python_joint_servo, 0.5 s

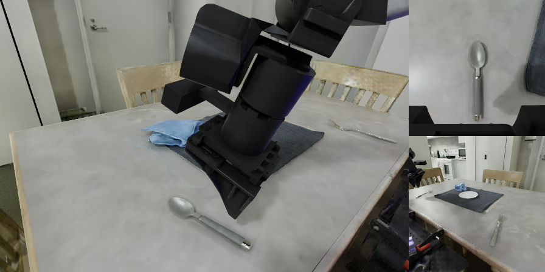R joints 45 127 109 -55 9 27, 332 325 87, 32 9 -94, 28 -96 1, 38. Camera 197 522 314, 66 -59 -47, -65 -76 5
arm.servo_j([0.792, 2.219, 1.898, -0.956, 0.165, 0.478])
arm.gripper.move(0.038)

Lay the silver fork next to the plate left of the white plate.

arm.servo_j([0.760, 2.368, 1.956, -0.865, 0.153, 0.445])
